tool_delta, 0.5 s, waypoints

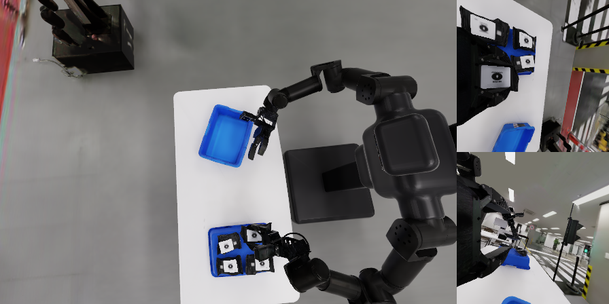R 118 1029 210, -30 -14 -94, -34 94 -3, 91. L 87 1075 -127, -61 79 10, -6 -17 98, 60. Camera 1282, 0 97 23, 100 0 0

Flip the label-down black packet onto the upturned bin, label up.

R500500500500500500499 L463455536518496508460
